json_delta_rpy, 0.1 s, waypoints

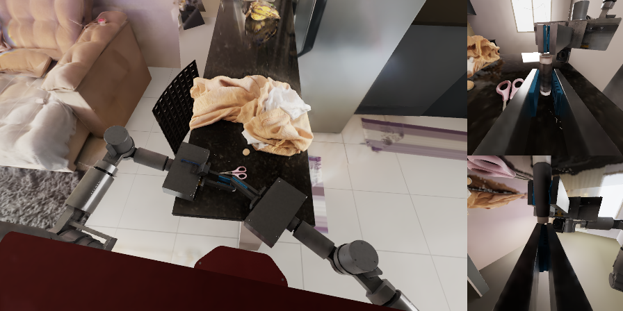R 301 55 69, 49 87 1, -87 49 0, 0. L 308 74 29, -7 -98 -21, -100 7 -1, 15. Base. Head 10 59. Camera 60 16 600, 51 9 -85, 18 -98 0

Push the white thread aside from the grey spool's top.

{"right": {"position": {"x": 0.2, "y": -0.2, "z": 0.1}, "rotation": {"roll": -0.5, "pitch": -0.7, "yaw": 0.3}, "grip": 0.18}, "left": {"position": {"x": -0.2, "y": 0.2, "z": 0.1}, "rotation": {"roll": 0.5, "pitch": 0.7, "yaw": -0.4}, "grip": 0.12}, "head": {"pan": 0.0, "tilt": -0.2}}
